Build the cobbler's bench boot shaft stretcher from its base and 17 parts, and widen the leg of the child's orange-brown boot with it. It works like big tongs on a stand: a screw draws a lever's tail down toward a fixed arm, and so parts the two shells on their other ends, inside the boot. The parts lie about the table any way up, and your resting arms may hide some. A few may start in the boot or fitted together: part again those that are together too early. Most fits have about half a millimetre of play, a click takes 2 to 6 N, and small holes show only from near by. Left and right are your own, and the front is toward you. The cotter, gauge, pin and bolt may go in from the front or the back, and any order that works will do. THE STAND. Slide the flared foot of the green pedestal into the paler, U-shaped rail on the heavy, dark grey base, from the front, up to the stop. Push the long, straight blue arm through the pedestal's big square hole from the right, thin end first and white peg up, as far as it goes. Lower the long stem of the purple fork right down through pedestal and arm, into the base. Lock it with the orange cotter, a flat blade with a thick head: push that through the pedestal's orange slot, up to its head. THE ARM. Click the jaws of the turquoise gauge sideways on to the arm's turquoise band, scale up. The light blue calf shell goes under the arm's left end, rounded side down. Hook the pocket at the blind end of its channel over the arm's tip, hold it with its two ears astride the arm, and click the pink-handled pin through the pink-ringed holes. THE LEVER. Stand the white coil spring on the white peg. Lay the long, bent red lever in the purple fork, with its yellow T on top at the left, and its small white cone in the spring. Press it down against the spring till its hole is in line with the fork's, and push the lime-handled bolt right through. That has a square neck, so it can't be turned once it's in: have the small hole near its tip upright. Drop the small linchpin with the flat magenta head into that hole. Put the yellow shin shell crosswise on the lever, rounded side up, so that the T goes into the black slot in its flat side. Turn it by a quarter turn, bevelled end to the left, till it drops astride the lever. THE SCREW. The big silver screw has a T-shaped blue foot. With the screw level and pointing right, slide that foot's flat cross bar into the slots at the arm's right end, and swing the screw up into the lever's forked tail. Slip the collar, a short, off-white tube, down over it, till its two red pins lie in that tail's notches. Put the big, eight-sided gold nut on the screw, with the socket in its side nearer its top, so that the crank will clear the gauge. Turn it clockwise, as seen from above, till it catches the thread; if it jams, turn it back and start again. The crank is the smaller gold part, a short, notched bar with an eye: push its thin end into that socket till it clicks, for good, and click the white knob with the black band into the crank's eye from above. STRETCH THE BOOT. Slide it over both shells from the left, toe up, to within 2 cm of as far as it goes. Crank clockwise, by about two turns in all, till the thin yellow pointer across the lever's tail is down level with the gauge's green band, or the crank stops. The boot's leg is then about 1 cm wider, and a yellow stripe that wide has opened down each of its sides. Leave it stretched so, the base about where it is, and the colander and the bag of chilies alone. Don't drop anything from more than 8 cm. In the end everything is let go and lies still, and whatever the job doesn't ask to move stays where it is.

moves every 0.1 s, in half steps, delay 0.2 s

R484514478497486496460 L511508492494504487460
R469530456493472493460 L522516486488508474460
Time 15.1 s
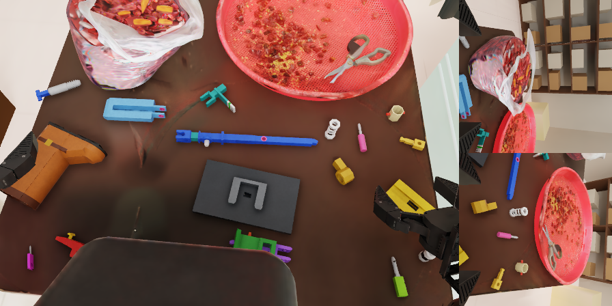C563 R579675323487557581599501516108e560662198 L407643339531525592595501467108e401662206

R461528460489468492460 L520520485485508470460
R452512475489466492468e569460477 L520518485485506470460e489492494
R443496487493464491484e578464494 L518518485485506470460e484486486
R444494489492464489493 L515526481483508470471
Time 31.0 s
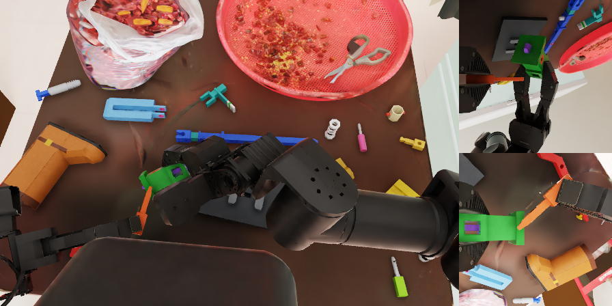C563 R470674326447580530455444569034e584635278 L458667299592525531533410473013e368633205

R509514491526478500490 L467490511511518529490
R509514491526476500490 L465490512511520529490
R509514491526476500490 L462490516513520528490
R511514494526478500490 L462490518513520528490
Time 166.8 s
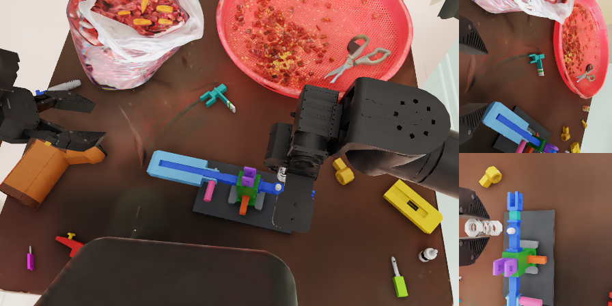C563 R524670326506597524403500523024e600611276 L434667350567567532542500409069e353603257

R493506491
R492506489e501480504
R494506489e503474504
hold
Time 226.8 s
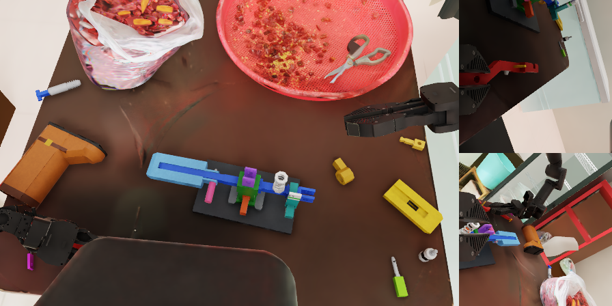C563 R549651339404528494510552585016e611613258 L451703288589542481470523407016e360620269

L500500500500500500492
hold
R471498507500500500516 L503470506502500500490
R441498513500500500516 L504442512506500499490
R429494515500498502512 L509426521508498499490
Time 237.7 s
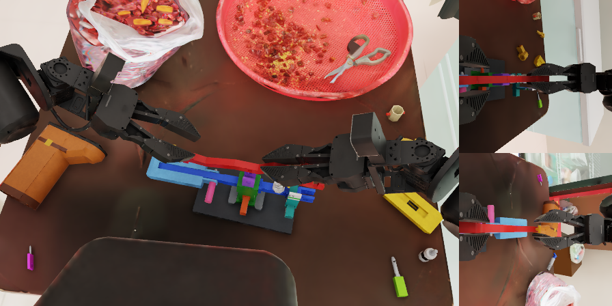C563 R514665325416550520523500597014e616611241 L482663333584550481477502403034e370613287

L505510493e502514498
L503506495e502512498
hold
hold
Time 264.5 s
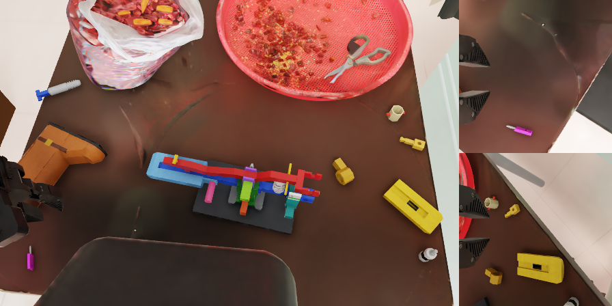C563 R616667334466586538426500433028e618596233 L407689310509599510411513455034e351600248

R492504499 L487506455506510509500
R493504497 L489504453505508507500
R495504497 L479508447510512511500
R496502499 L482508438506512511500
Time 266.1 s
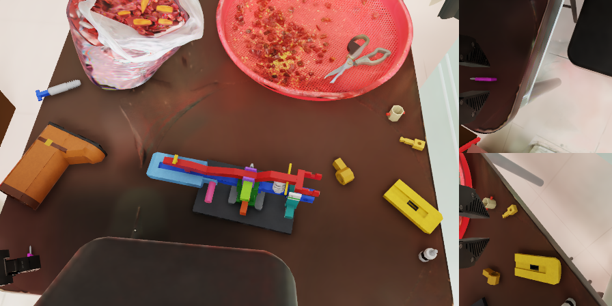C563 R616668334466587537426500433028e618596233 L395700286491597524404498474034e353586229

hold
hold
hold
L503510504502502498500
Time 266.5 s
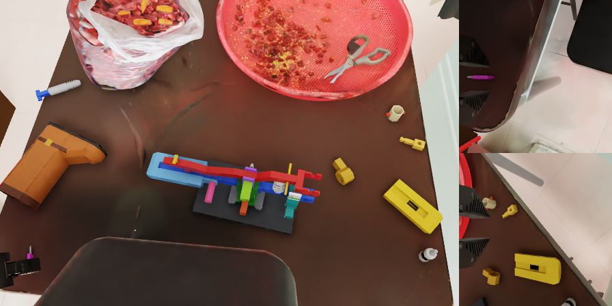C563 R616668334466587537426500433028e618596233 L395700286491597524403497474034e353586230

L501520506
L499522504500502498500
L500514502
L498510502
L501512504
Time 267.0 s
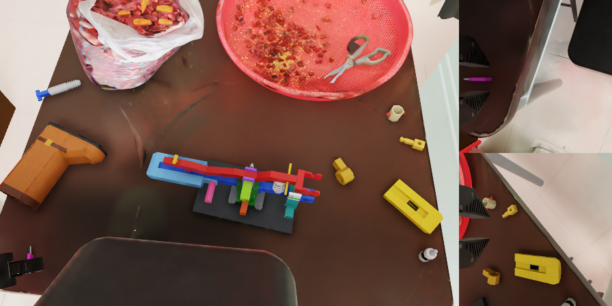C563 R616668334466587537426500433028e618596233 L395704287493596525403499475034e352587231

L499514504
L498514502
L499514504
L501510504
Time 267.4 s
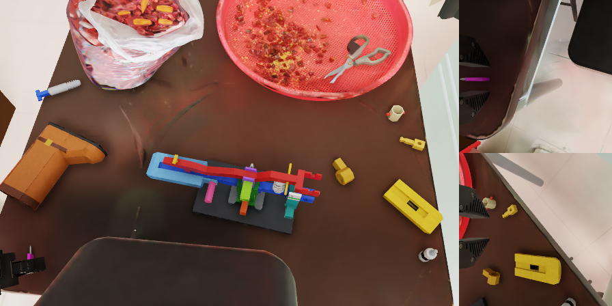C563 R616668334466587537426500433028e618596233 L395706287493596525403499476034e352589233

L500504502
hold
hold
hold
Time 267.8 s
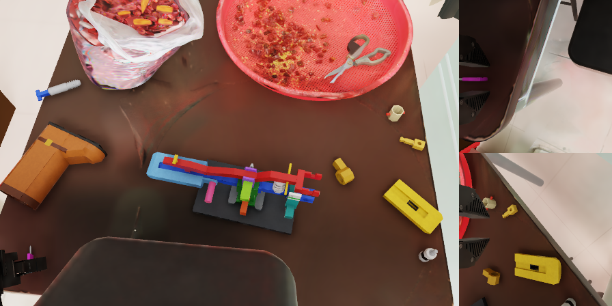C563 R616668334466587537426500433028e618596233 L395707288493597525403499476034e352590234

L500502500500500500466
L500500500500500500466
L500500500500500500476
L500500500500500500495
hold
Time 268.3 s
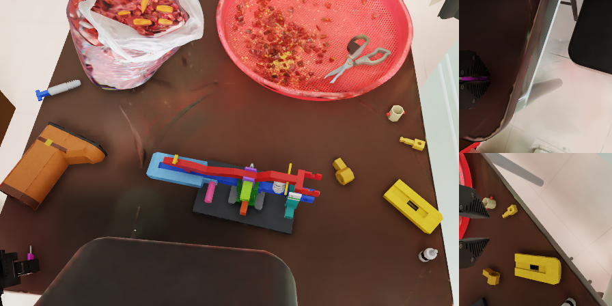C563 R616668334466587537426500433028e618596233 L395708288493597525403499476005e352590234

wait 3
L509458507496500499496
L521416515493500497496
L535428543493500495496
L549460551489498492496
L553472554486498490496
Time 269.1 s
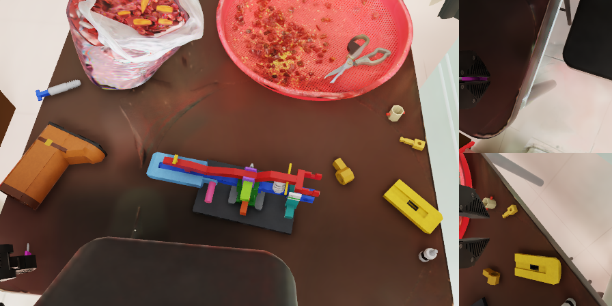C563 R616668334466587537426500433028e618596233 L398698288494598519403499475005e352589233

L530482538491498495496
L532484537491496495496
L548482535483494493496
L555478544482496491496
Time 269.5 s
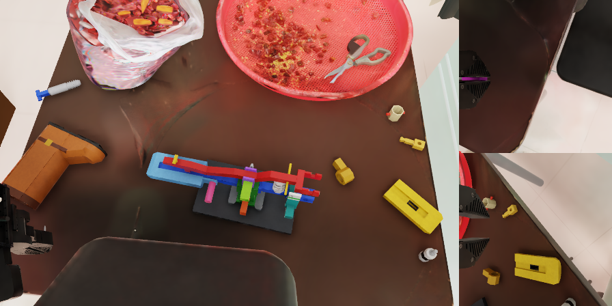C563 R616668334466587537426500433028e618596233 L407693295500600508404502472005e351597245

L557478540478494489496
L559478537476492490496
L545484531483492493496
L547482527482490491496
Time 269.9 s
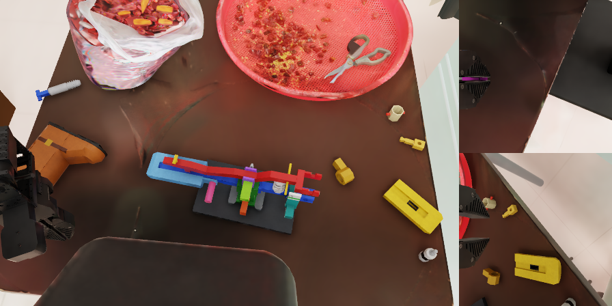C563 R616668334466587537426500433028e618596233 L419689301507599491405504468005e354606259

L557478526476488490496
L544484523483492493496
L544486521482490491496e526534536
L556480522476484490496e531536540
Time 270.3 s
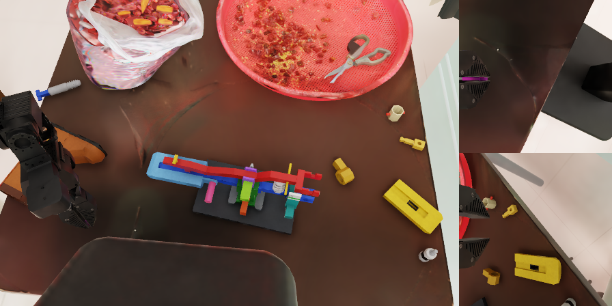C563 R616668334466587537426500433028e618596233 L430685305515596476408504461005e360613271

L543488516485488492496
L543486516484488490496
L557480517476482488496
L541486516485488492496
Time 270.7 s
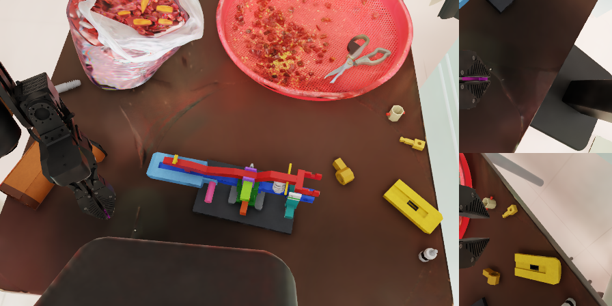C563 R616668334466587537426500433028e618596233 L440682308524591465412504452005e365618278

L541486514487486492496
L557480515480480487496
L540486512486486490496
L538488512489484492496
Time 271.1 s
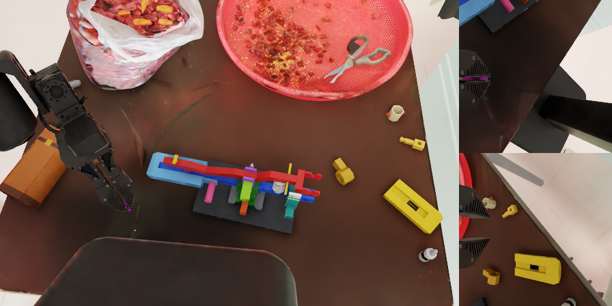C563 R616668334466587537426500433028e618596233 L451679311535582456419504442005e369622283

L557482515482478487496e515504516
L540488510488486490496e512500514
L536490512489486492496
L557480515483478484496
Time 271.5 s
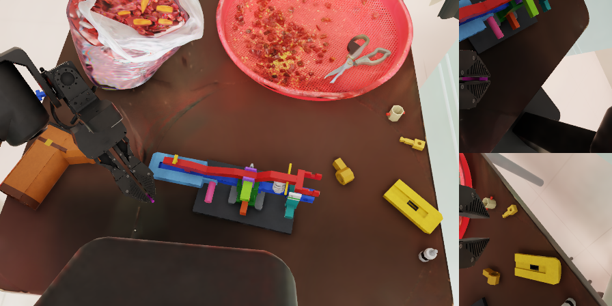C563 R616668334466587537426500433028e618596233 L461675313548574452427503432005e372623286

L540488512490486489496
L538488512490484489496
L557480517487476484496
L540488510490486489496
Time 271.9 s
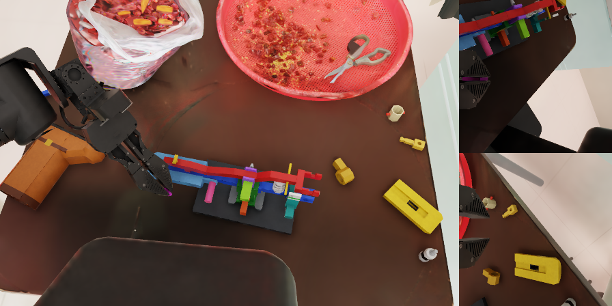C563 R616668334466587537426500433028e618596233 L470672316560565453436503423005e374625287

L540486510492486489496
L557480517489478483496
L542486510492486487496
L542486510492486487496
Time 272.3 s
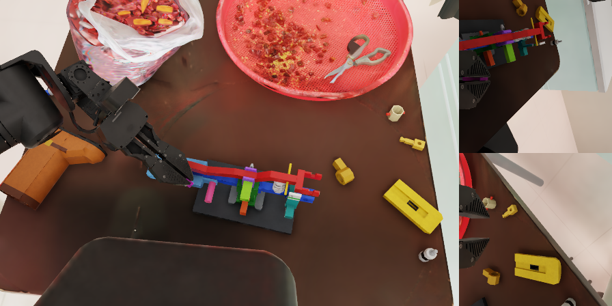C563 R616668334466587537426500433028e618596233 L480669320573555458449503414005e376627287

L558478521489480483496
L549482515492484487496
L549482517494486487496e520530499
L554480520494486487496e524534500
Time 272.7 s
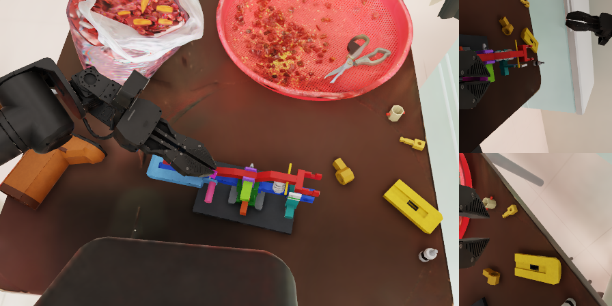C563 R616668334466587537426500433028e618596233 L491665323583544465460502408005e378631288

L551480518494488487496
L537484518494490489496
L520492509497494494496
L515504508499494496496
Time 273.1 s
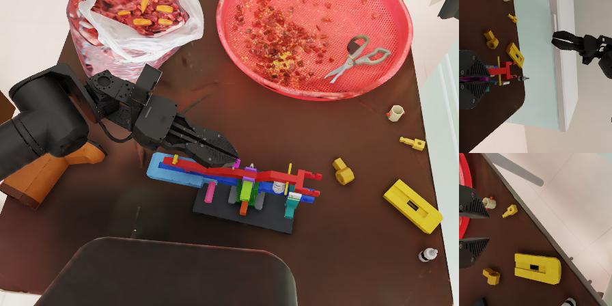C563 R616668334466587537426500433028e618596233 L501661327590534472469501405005e382636288

L519508507499494494496
L519510505497496494496
L515510506
L513508506498498498496
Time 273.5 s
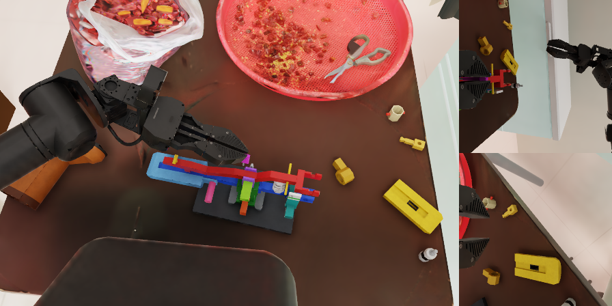C563 R616668334466587537426500433028e618596233 L505662329592530475474501404005e384638288

L513506504497496496496
L511506504
L511506502499498496496
L511506504
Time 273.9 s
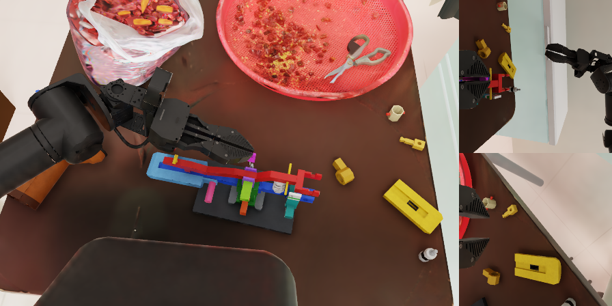C563 R616668334466587537426500433028e618596233 L507663330593528477476500403005e386640288

L504506501
hold
hold
hold
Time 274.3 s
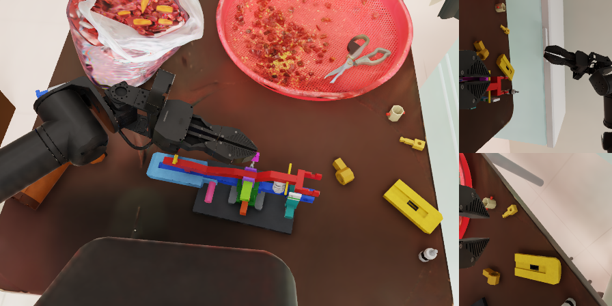C563 R616668334466587537426500433028e618596233 L509664331594526478477500403005e388641288

L500506500498498500496
L498512500
L496514501
L496516501
L498512500
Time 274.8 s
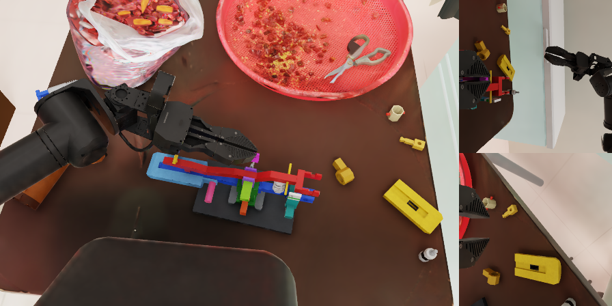C563 R616668334466587537426500433028e618596233 L509665331594526478478500403005e388642288

L502506498
hold
hold
hold
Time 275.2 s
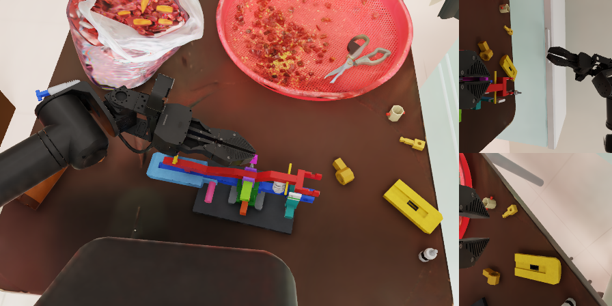C563 R616668334466587537426500433028e618596233 L508667331594526478478499403005e388642288

hold
L500502500500500502496
L500506500
L500506500
L500508500
L500510500
L500512500
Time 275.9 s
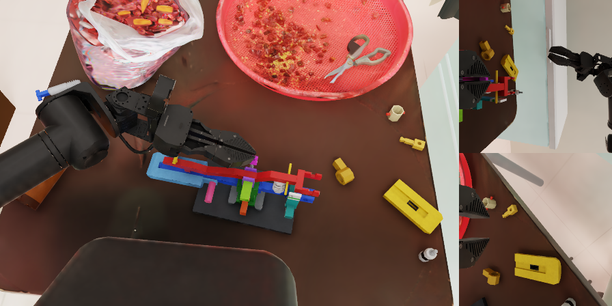C563 R616668334466587537426500433028e618596233 L508668331594527478478500403005e388642288

L500510500
L498512500
L498514500
L500516500
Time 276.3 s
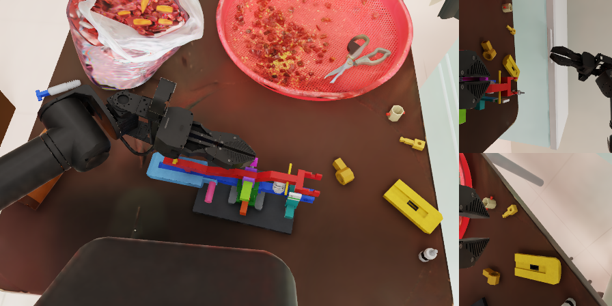C563 R616668334466587537426500433028e618596233 L509670331594527478478500403005e388643287

L500512500
L500508500
L500504500
hold
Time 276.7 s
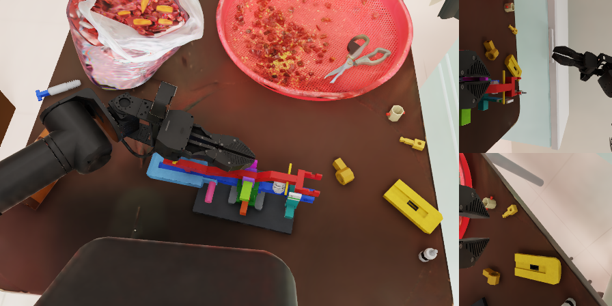C563 R616668334466587537426500433028e618596233 L509672331594527478478499403005e389644287

hold
hold
R500500500500500500540 L498502500498500500514
R500500500500500500540 L500500500498500500510
R487518494495500493540 L471492507500498502507
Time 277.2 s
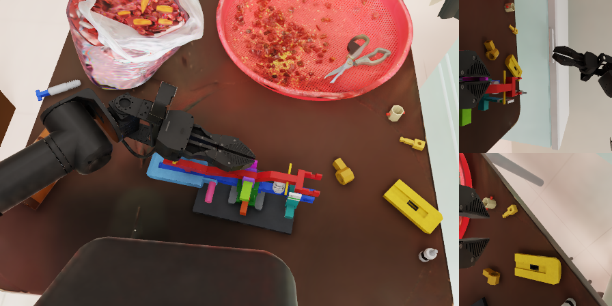C563 R616668334466587537426500433033e618596233 L508672331594527478478499403006e389644287

R474534488488500486530 L443484513
R463538486484498486519 L430482521
R461542486482498487510 L434484520499488508500
R459546484481498483500 L431490525498478514500
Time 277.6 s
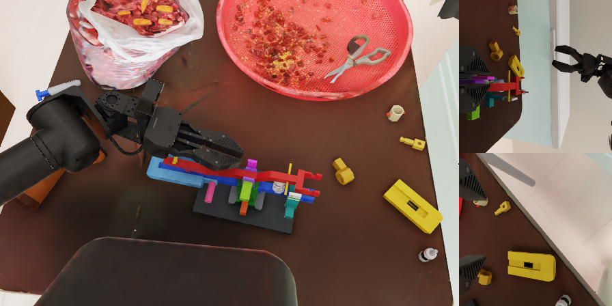C563 R613672332472590532426500433079e618596235 L501671332594528479478499402013e384641285

R463538486486498486500 L444488515500484512500
R461540486484498486500 L449492512500482512500
R461550482479500481500 L442494517499476516500e452468463
R464536488486498488500 L457494511500484512500e469480472
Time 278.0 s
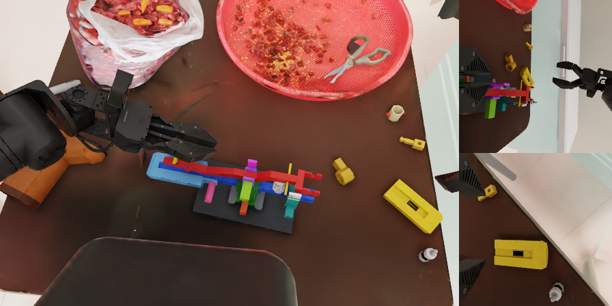C563 R606680329482596520426500433086e617598242 L489669337593536490491496400013e375635281

R466536487486498488500 L461490510500484512500
R465548481481500483500 L448496516499478516500
R464538488486496488500 L457492513500484512500
R478544491491498493500 L463494510500486510500
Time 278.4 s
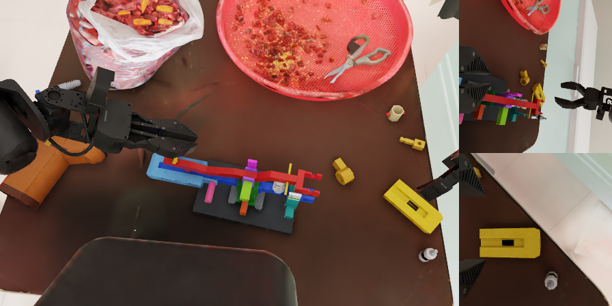C563 R601687327492599510425501434086e615600251 L481669339590544501504495400013e368630275

R487562492493500493500 L454496513500480514500
R486560490491500495500 L454494513500482514500
R495530493 L457492511500484514500
R502508498 L456492515500482514500
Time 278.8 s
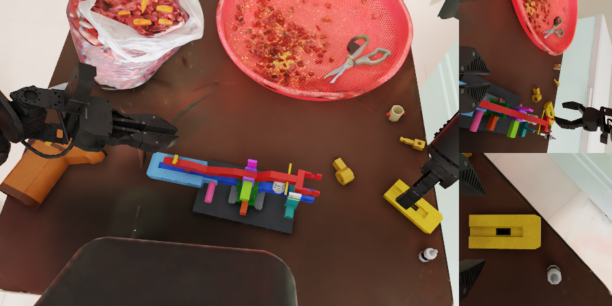C563 R594699325499600502426500432086e611604260 L470668343583554515520496402013e362622270

L458492515500484512500
L477494508501492506500
L481494507501492506500
L479494507499490506500
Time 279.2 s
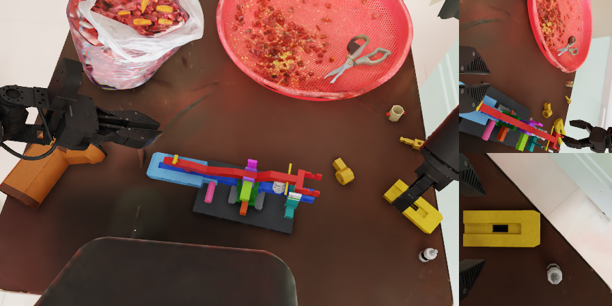C563 R594701324500600500426500432086e610605262 L462668345576561523531497405013e358616267

L477492508501492506500
L481494507501494506500
L485496504501494504500
L486494504501494504500
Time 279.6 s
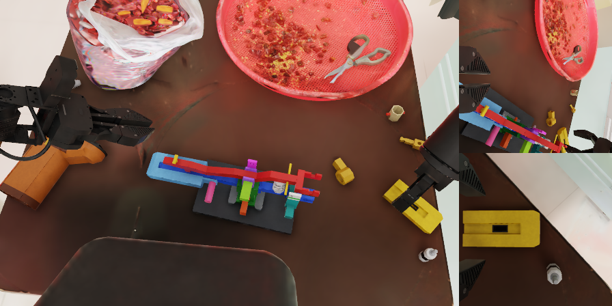C563 R594701324500600500426500432086e610605262 L458668347572564527537498407013e357614266

L486496504501494504500
L486494504501494504500
L488496504
Re500488502 L494496503
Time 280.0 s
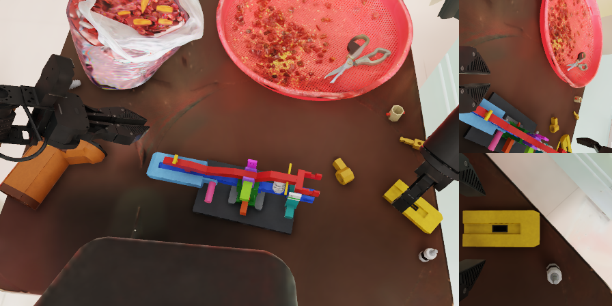C563 R594701324500600500426500432086e610605262 L455668348569566530541499409013e357612265

Re500488502 L496496503
R501496504 L496496503
L496496503
hold
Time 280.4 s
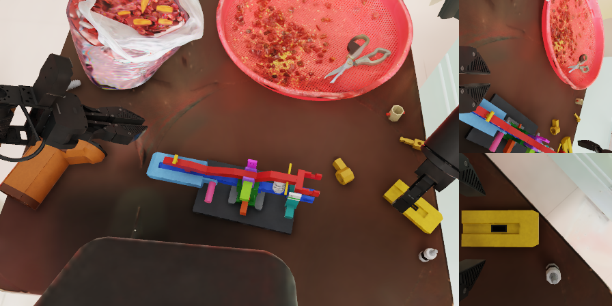C563 R594701324500600500426500433086e610604262 L455667348568566531542499409013e356612264

hold
hold
hold
hold
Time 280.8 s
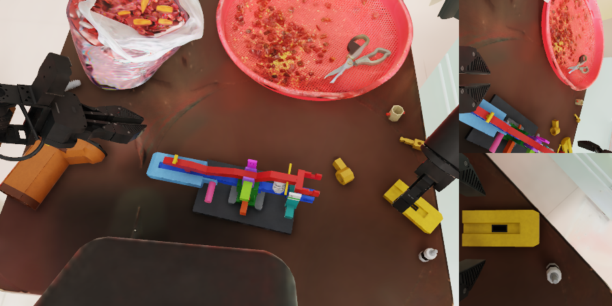C563 R594701324500600500426500433086e610604262 L454667348568566531542500409013e356611264

hold
R500512500
R500522500
R499524496
R500514498
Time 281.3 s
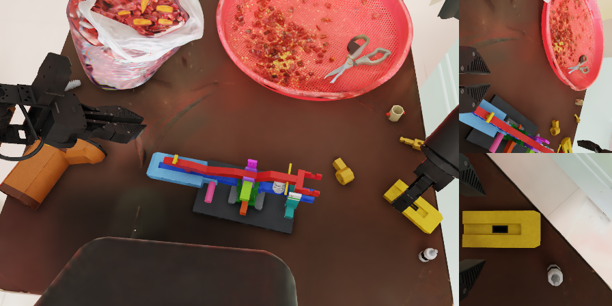C563 R594702324500600500426500432086e610605262 L454667348568566531542500409013e356611264

R500512500
R500512500
R500514498
R500514498
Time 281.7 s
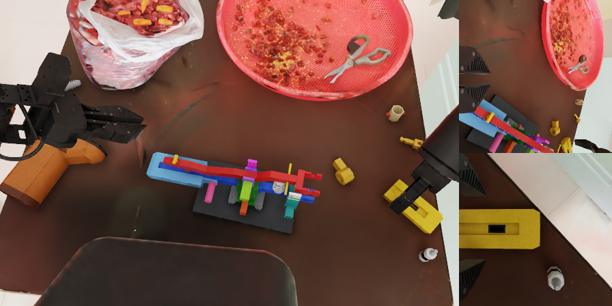C563 R594705324500600500426500432086e610606263 L454667348568566531542500409013e356611264

R500514498
R500512498e499494506
R500506500e499492506
R504500501
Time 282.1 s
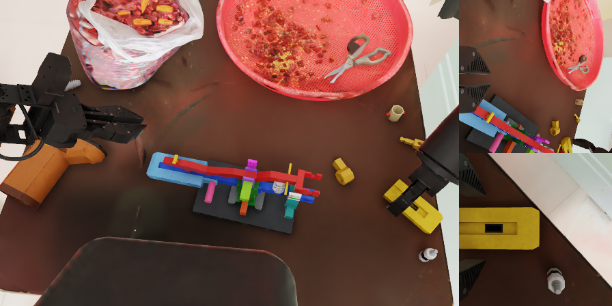C563 R594708324500600500426500432086e609607263 L454667348568566531542500409013e356611264

hold
hold
hold
R502500500500500500460
R500500500500500500460
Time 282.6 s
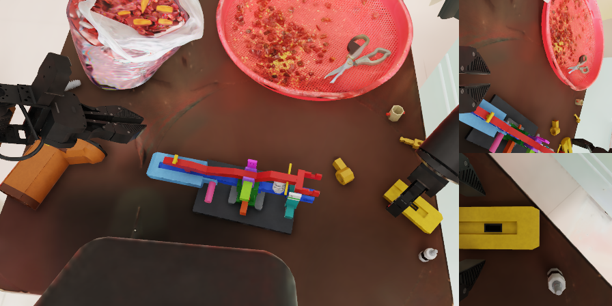C563 R594709324500600500426500432086e609606264 L454667348568566531542500409013e356611264

R500498500500500500466
R500498500500500500484
R500500500500500500489
R500500500500500500489
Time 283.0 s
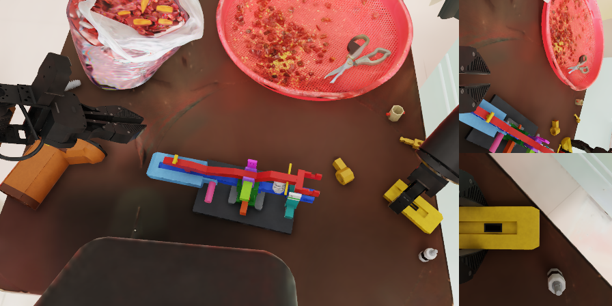C563 R594709324500600500426500432056e609606264 L454667348568566531542500409013e356611264

R500500500500500500489
hold
R496470501 L518492497502508498540
R492440501502500502490 L534486495505516493540
R491426507506498501490 L544482495504520489540
R495452507 L526492496501512494532
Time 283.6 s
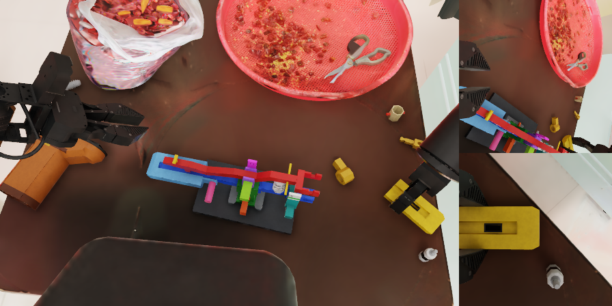C563 R593705324499600499426499433056e610605263 L456666347570565529538500408033e357612265

R481456511507496505490 L526490498503512493521
R467448509509496509490 L536486494505518491511
R459438512513496508490 L543486493504520489500
R473458510509496505490 L528492496503512493500
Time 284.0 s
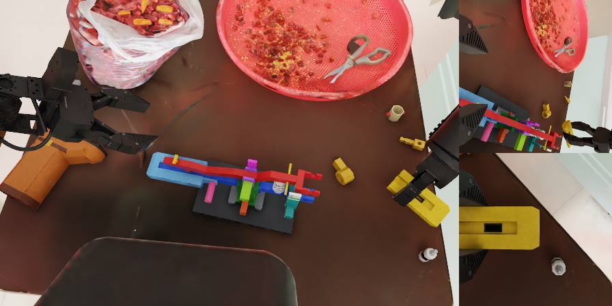C563 R590694325497600503427500431056e611601261 L462663346576561522527501404071e359616268

R473458510509496507490 L526490496503510493500
R465450510513496508490 L536486494505516491500
R458440515515494508490e507474483 L543484493504520489500
R473460510509496505490e503478491 L528492496501512494500
